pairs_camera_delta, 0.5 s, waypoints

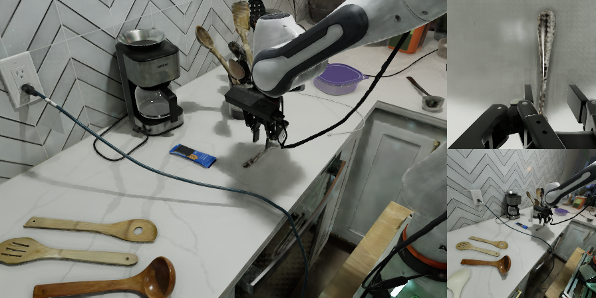R 109 -22 956, -1 78 62, -73 -43 53, 40. Camera 614, 1 -79 -61

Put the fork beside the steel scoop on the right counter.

position x=-1 y=+33 z=+27 rotation rx=-0.5 ry=+0.1 rz=+0.1
